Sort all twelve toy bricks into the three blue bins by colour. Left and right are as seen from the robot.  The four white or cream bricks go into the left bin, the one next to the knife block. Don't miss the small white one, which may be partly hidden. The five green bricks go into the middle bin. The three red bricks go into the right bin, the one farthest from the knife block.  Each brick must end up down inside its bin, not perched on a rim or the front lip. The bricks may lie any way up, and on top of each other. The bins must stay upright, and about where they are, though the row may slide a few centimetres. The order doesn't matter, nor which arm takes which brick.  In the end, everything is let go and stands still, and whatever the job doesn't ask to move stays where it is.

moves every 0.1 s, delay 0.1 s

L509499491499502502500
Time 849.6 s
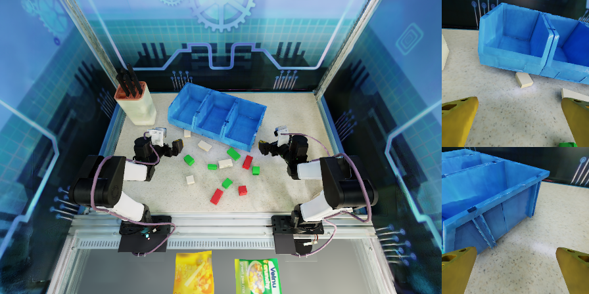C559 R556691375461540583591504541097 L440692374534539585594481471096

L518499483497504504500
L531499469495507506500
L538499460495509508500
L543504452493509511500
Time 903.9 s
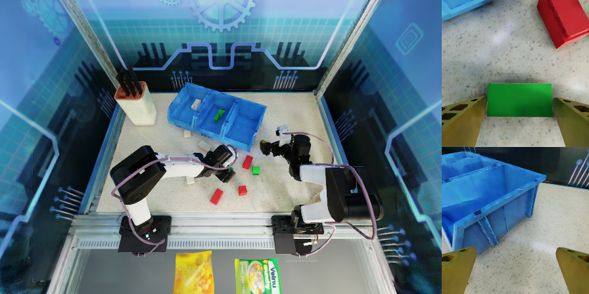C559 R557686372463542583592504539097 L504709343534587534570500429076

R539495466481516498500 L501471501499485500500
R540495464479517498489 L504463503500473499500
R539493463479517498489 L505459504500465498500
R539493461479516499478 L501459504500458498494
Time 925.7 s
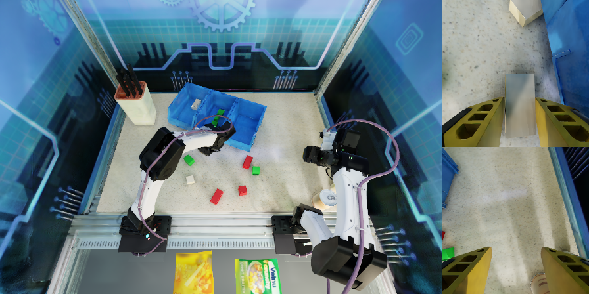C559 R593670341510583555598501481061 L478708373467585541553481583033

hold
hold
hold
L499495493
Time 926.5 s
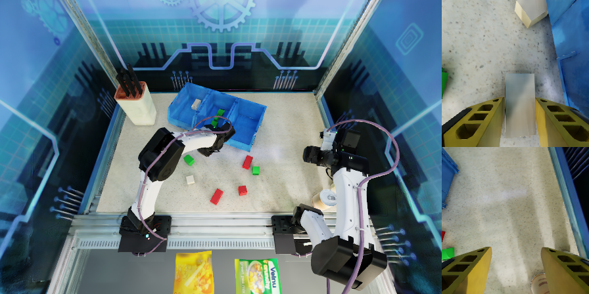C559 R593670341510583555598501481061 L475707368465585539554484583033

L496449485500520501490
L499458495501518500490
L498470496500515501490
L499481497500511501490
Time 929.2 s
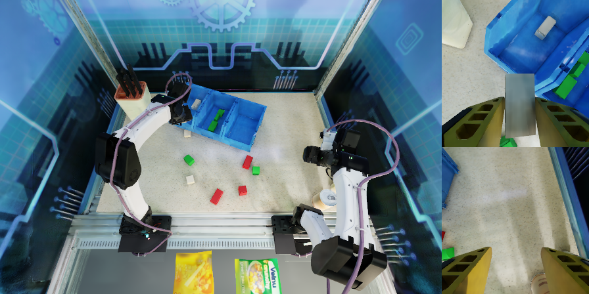C559 R593670341510583555598501481061 L450671397495585552598494520033

L504545563494548505490
L514560554495547504490
L521560543498540501490
L524553540501532499490
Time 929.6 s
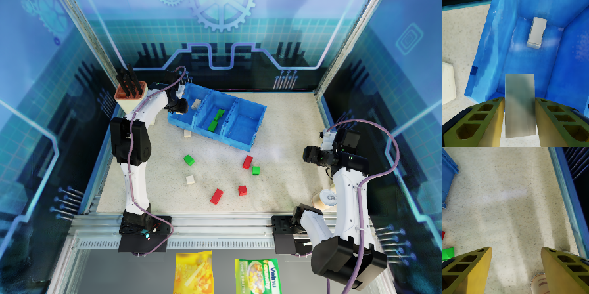C559 R593670341510583555598501481061 L449690413507591541598501480033

L521539537505520497490
L517528538508512496490
L514518534508506496490
L513513532508504495490
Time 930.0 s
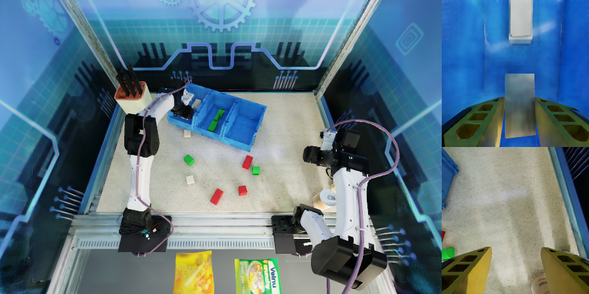C559 R593670341510583555598501481061 L452702418512592536594501465033

L512508527508503495490
L511507523507502495490
L510505521506502495490
L510504520506502495490
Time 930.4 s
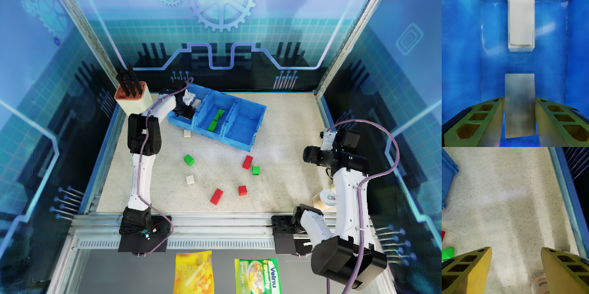C559 R593670341510583555598501481061 L453705421513592538593502464033

L510503519506502495490
L510502517506502495490
L509501517506502495490
L509502517505502495490
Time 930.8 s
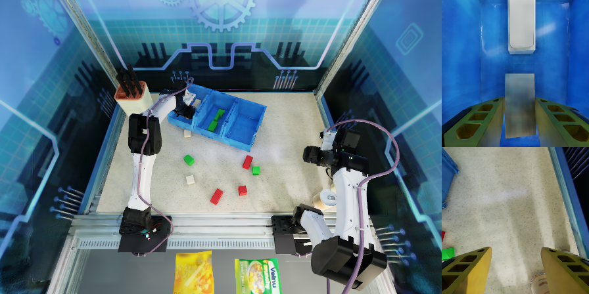C559 R593670341510583555598501481061 L453706422513591538593502464033

L509502516505502496490
L508502514504501496490
L505500509503501497490
L503498506
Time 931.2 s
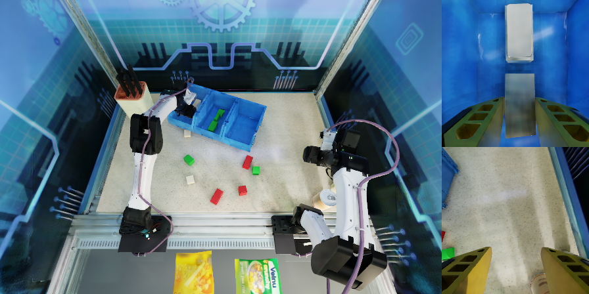C559 R593670341510583555598501481061 L455707425517590540593500463033

L501497504
L500498502
hold
L498502499
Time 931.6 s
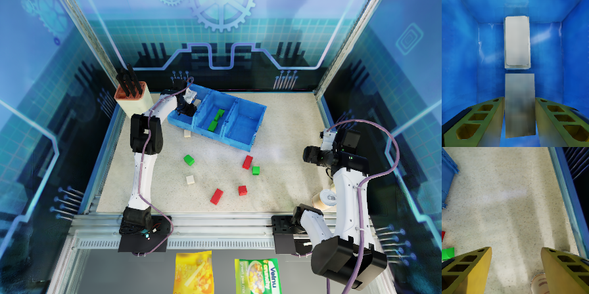C559 R593670341510583555598501481061 L456706426518589542593499462033

L498502498
L498502499
L498502499
L498502499
L499501499
L499501499
hold
L499501499500500501514
L499501499500499501508
L499501499500499501507
hold
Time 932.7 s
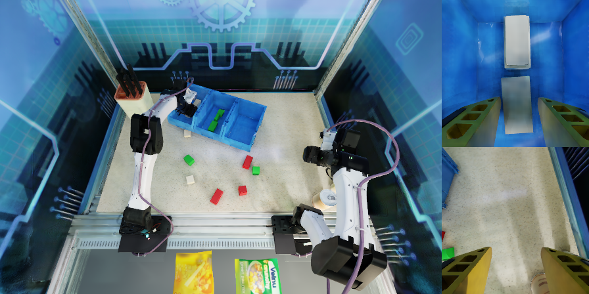C559 R593670341510583555598501481061 L456706426518589542593499462041

hold
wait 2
L498488495
L497476492
L495454487
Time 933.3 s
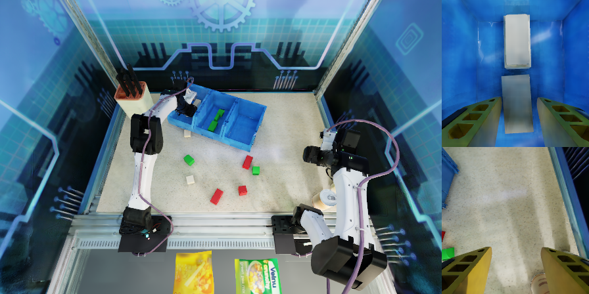C559 R593670341510583555598501481061 L456706425518589542593499462041

L493433483
L497412476
L502399471503500499500
L518410459503500499500
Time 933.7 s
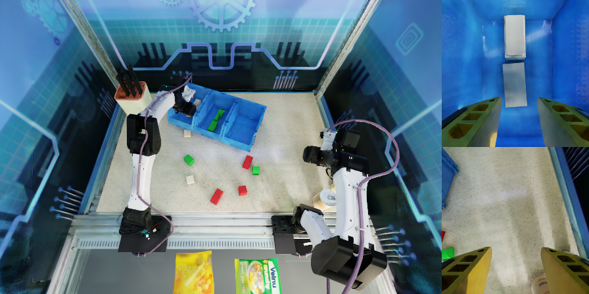C559 R593670341510583555598501481061 L455692420517590540593499462041

L534428447
L549456436499505501500
L558479432497511502500
L557493435496517503500
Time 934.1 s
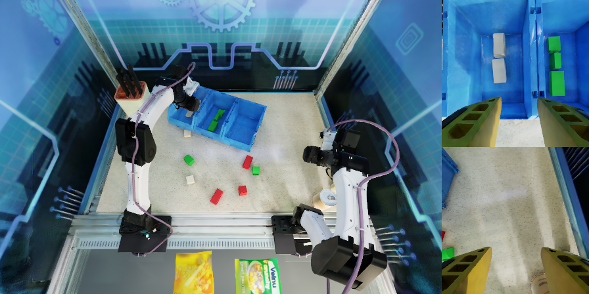C559 R593670341510583555598501481061 L465676407519589542591500458041

L552497441497521504500
L552495446500525504507
L554494446501528503507
L556496446501530503508
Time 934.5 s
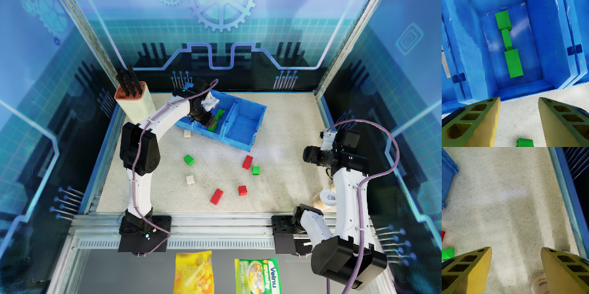C559 R593670341510583555598501481061 L484681388522593530579501439045

L557497448501531502500
L557499448501532502506
L557504446499532502500
L557510445498532503500
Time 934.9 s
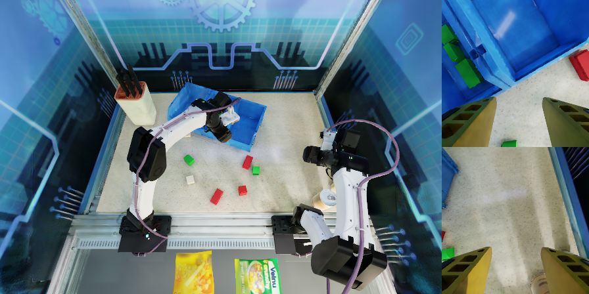C559 R593670341510583555598501481061 L505683371527594522553505415055

L557517444496532504500
L558520445495532505500
L557518445495532505500
L551515449495532505500
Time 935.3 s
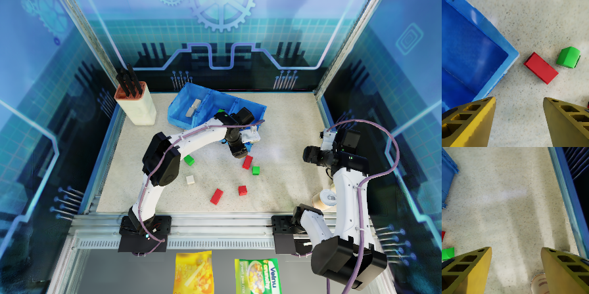C559 R593670341510583555598501481061 L525691355528595512524505403055

L543514451494533505500
L529515462494527505500
L517517470494522505500
L505514478494514505500
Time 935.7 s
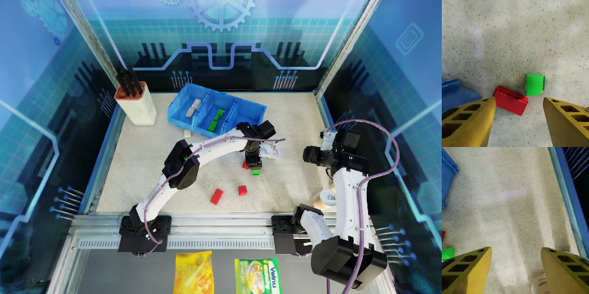C559 R593670341510583555598501481061 L539697345527596503496504400055

L501510483495509503500
L499503487496505502500
L499500488496504501500
L499500488496503501500
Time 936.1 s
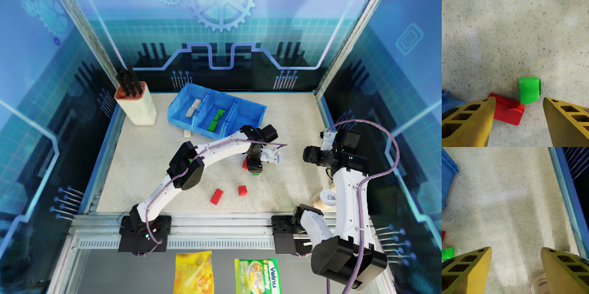C559 R593670341510583555598501481061 L539699344525597501492503400055

L499499488496503501500
L498500487495503502500
L498500487495503502500
L499499489496503501500
L500499492497502501500
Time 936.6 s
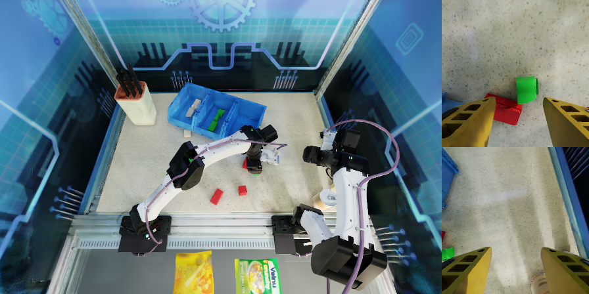C559 R593670341510583555598501481061 L539699343525597499490501400055

L500499496
hold
hold
hold
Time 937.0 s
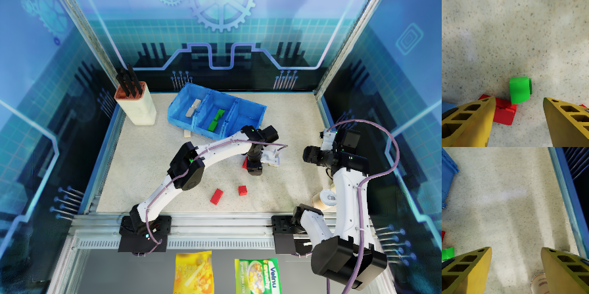C559 R593670341510583555598501481061 L539699341524597496489499401055

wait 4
L501498501502493499500
L501497500502486498500
L500495498504474496500
L500490497506465495500
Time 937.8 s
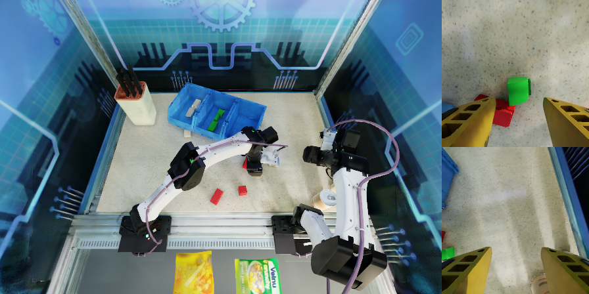C559 R593670341510583555598501481061 L538703339522597496497497400055

L504477499509459492500
L511466504512456488500
L510466506513453487500
L506471507512452488500
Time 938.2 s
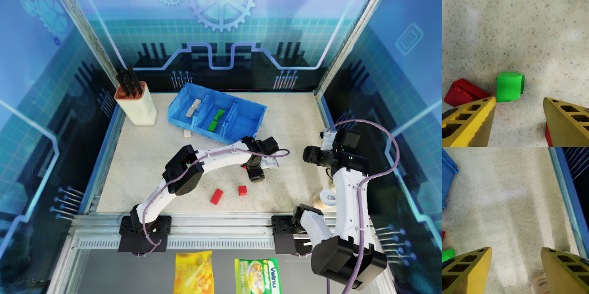C559 R593670341510583555598501481061 L538702335522597506527500404055

L504475506512451489500
L502476506512451489500
L501477505512451489500
L499478505512451489500
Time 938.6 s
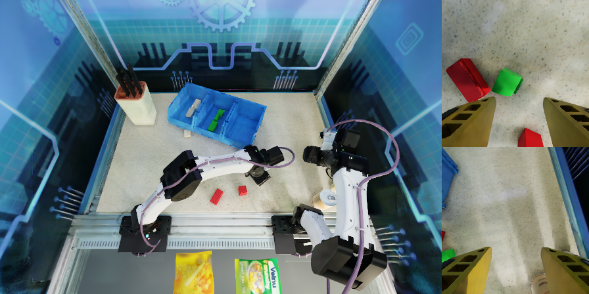C559 R593670341510583555598501481061 L539701332519595524567506426055

L497481508512450489500
L495486511512450490500
L495490514512450491500
L494498515512451493500
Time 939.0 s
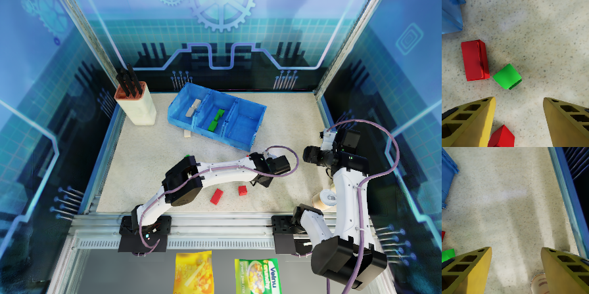C559 R593670341510583555598501481061 L541698332515592536589503455055

L490504513510458496500
L487503511509466498500
L487498510508477499500
L489495509507485500500
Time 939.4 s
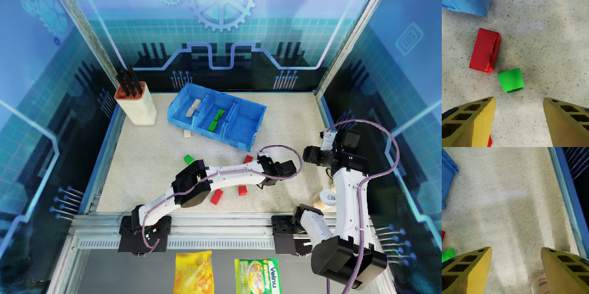C559 R593670341510583555598501481061 L541700333503590544600500492055

L491494508507490500500
L493495507506493501500
L494496507506495501500
L494496507506496501500
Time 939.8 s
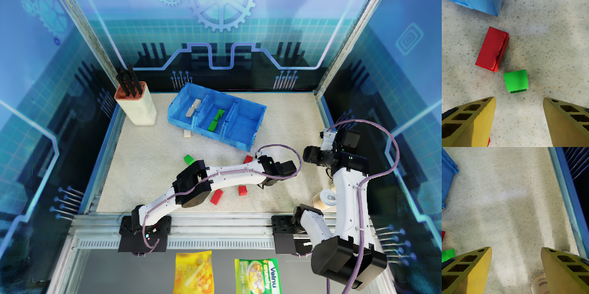C559 R593670341510583555598501481061 L540699334502589545600499497055

L495497506506497501500
L496498504504498501500
L497499502
L497500501
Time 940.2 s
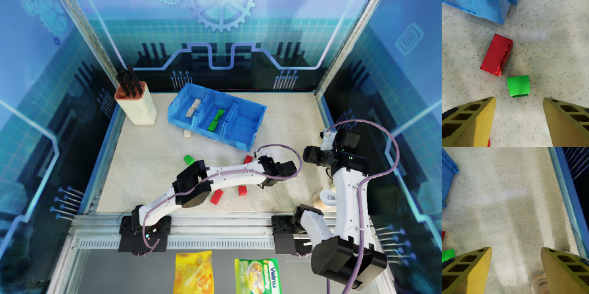C559 R593670341510583555598501481061 L540699335500587549600500500055

L497501500
L498501499
L498501499
hold
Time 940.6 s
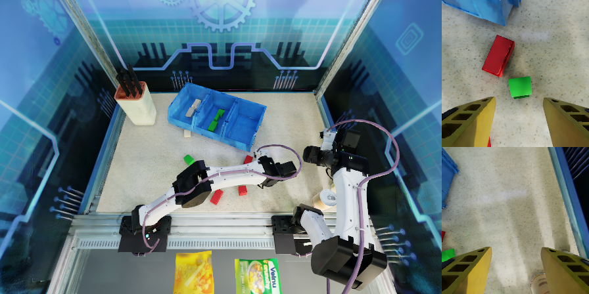C559 R593670341510583555598501481061 L539699335499587549600500500055

hold
hold
L501498500
L501498500
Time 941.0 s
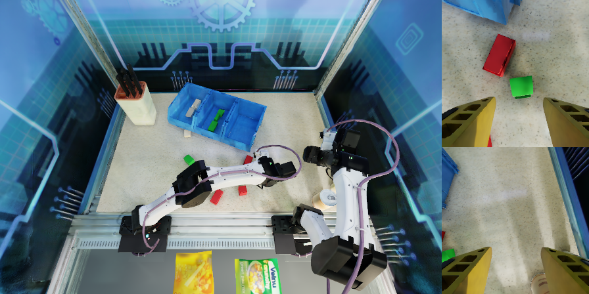C559 R593670341510583555598501481061 L539699335499587549600501500055

R505497493498503500500 L501502501500499500491
R510494486497506501500 L501505503500497500491
R518491474494510502500 L501512506500494500495
R522488466493511502500 L500518508500492500500
R522488461492511502500 L501525511500490500500
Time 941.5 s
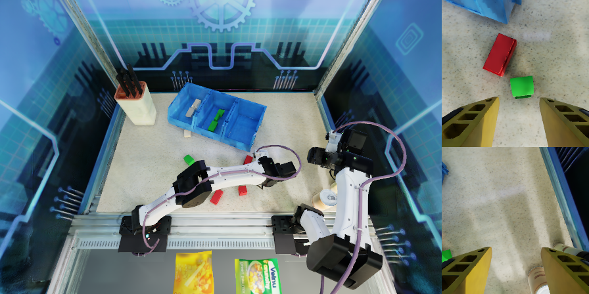C559 R599669337515584552596501472061 L539700335498587549600501502046

R517490460491510504500 L500528512500489500500
R509492466491509505500 L501522512501490499500
R504493472491508505500 L500515513501491499500
R499498480492505505500 L500507512501493499500
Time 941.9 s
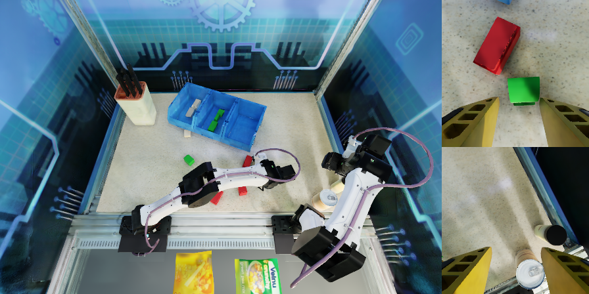C559 R608665326522588542589499455061 L538708336493588548599502510046

R498501484493505505500 L501503512501495499500
R497502489494503503500 L499503510501496500500
R497500492496502502500 L498504509501497500500
R498499494497501502500 L498505509501497500500
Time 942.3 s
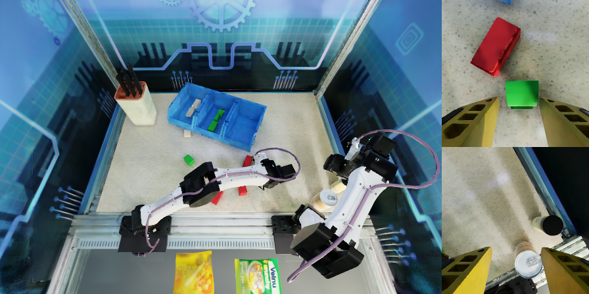C559 R608665324520590538588500452061 L539708336494588548599501512046

R498498495 L498505509
R498498496 L498505508
R498498496 L499503506
R498499496 L501500502
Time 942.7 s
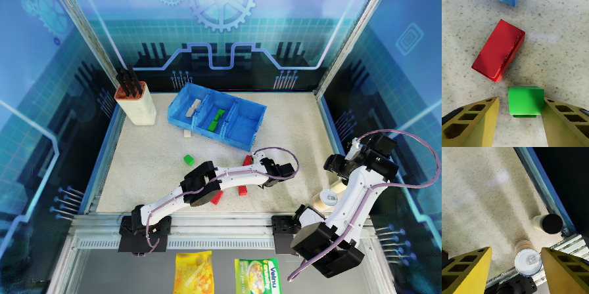C559 R608665323520591537588500452061 L538710339492587548599502514046

R498500497 L503497500
R499500498 L503498500
L502498499
L501500499
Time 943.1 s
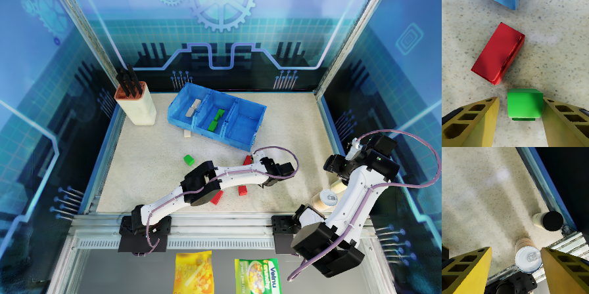C559 R607665322519591536588501452061 L538709339492587549599501515046

hold
L501500499500500500479
L501500499500500500479
L501500499500500500490
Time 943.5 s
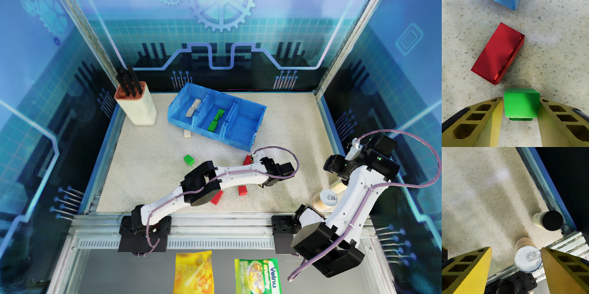C559 R607665322519592536588501452061 L538709339492587549599500515031

L500501499500501501495
L500501499500501501495
L500501499500501501495
L500500499500501501470
hold
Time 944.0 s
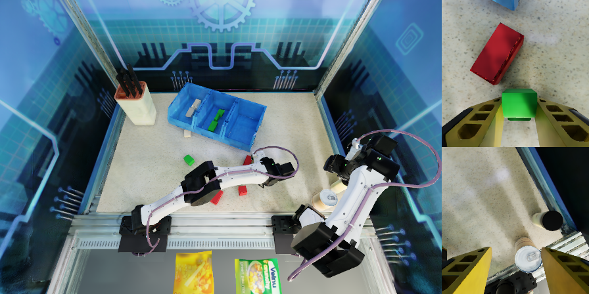C559 R607665322519592536588501452061 L539709339492587549599500515031

hold
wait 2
L497494494
L496489488
L489476481
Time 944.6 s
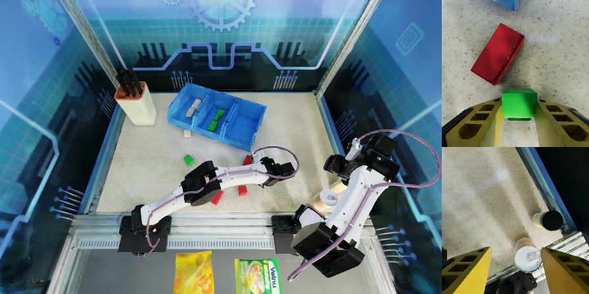C559 R607665322519592536588501452061 L538709339492587549599501515031

L484464474
L480457475
L480453483500499497490
L484460492500498496490
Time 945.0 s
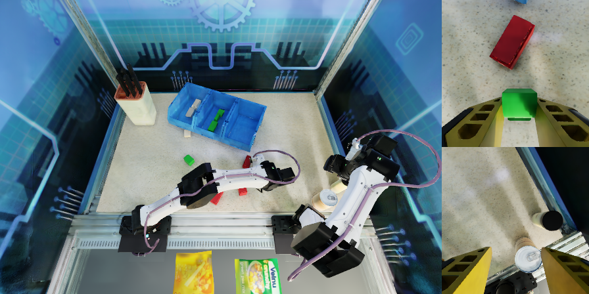C559 R607665322519592536588501452061 L535703332491587549599504513031

L485471496500498497490
L489482497500498498490
L490487497
L493487497
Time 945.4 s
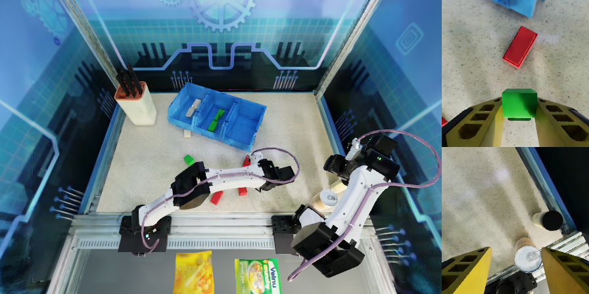C559 R607665322519592536588501452061 L533699332491587549599503513031

L494486497500498497490
L494486498500499497490
L494486498500499497490
L497486498500499497490
L501489499500499497490
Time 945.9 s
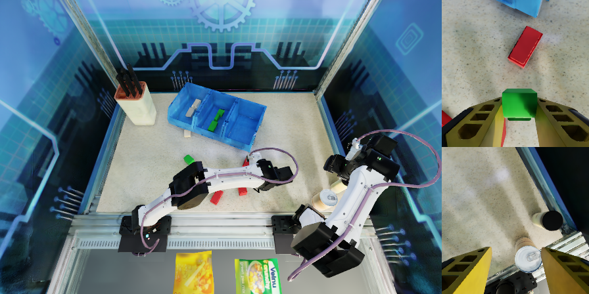C559 R607665322519592536588501452061 L531696331491587549599502514031

L500496499
hold
hold
hold
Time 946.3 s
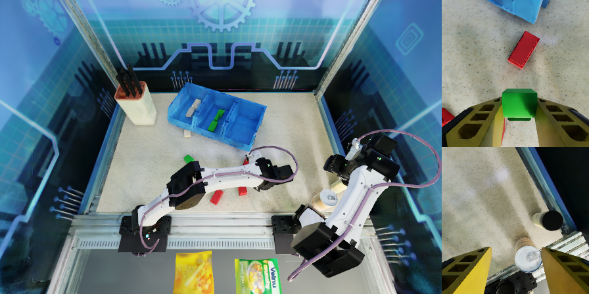C559 R607665322519592536588501452061 L531695331492587549599501514031

L495490505499503500490
L490479510499505500490
L478469524499510500490
L468465539499513500490
L458468552499515500490
L459472559499518499490
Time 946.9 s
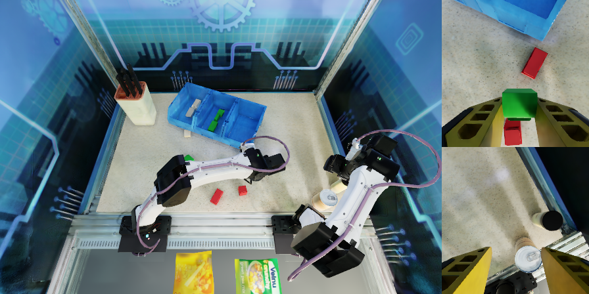C559 R607665322519592536588501452061 L519684340494587548600502509031

L461479560499520498490
L463482560499522498490
L466486562500524497490
L469489564500525497490
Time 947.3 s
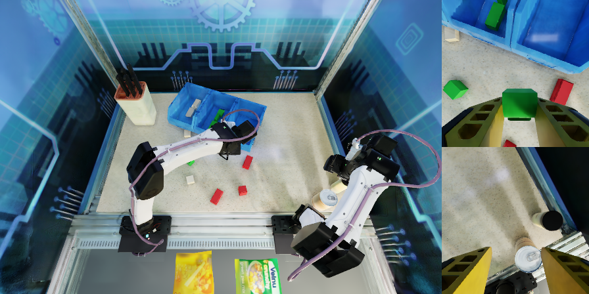C559 R607665322519592536588501452061 L499677359498589546600504498031

L474498569501525497490
L479506572501525497490
L490521574502526496490
L501535577502526496490
